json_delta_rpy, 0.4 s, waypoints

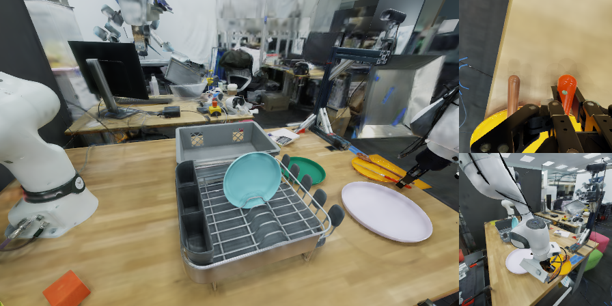R 502 -213 21, 20 5 -98, -28 96 0, 17. Camera 180 578 496, 80 -24 -54, -28 -96 2

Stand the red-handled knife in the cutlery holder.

{"arm": {"position": {"x": 38.5, "y": 42.2, "z": 137.7}, "rotation": {"roll": 3.6, "pitch": -0.7, "yaw": -6.2}, "grip": 0.00}}
